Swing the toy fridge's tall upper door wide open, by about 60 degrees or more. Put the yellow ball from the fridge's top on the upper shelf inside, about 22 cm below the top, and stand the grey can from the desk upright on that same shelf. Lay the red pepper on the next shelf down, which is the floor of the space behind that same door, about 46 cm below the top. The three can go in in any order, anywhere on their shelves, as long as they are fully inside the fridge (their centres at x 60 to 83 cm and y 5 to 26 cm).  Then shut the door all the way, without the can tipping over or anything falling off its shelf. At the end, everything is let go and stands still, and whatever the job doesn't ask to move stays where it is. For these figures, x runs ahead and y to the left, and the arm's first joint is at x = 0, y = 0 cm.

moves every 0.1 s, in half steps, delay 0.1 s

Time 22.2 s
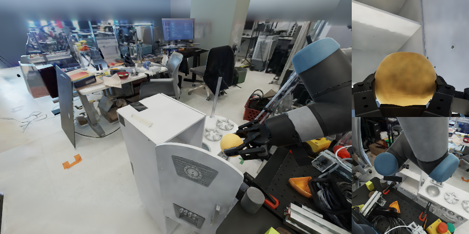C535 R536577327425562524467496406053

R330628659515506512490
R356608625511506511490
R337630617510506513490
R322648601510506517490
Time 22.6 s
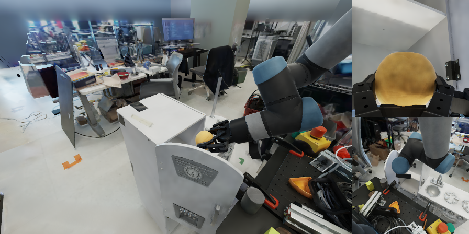C535 R519590345423557528465500406053

R358622575508504515490
R347636562508504517490
R352640544508504519490
R359636531506504519490
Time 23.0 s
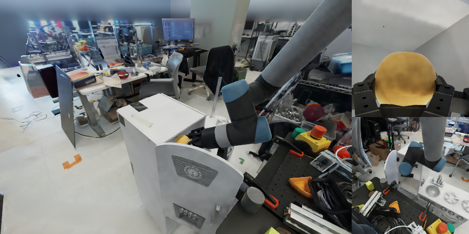C535 R501605355420551532463501407053

R385614520504504517490
R420580510503502510490
R451550504501502506490
R473528503
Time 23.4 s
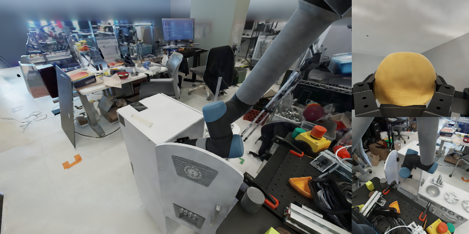C535 R487619358417545534462500407053

R488516501
R494508501
R496506500
R498504500
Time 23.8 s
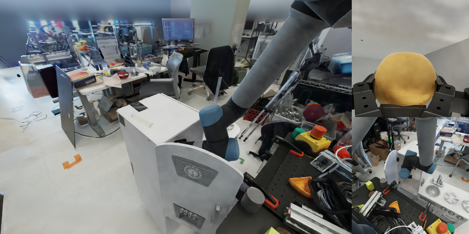C535 R484621358417544534462500408053

hold
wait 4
R494508503
R487516505
R481524508
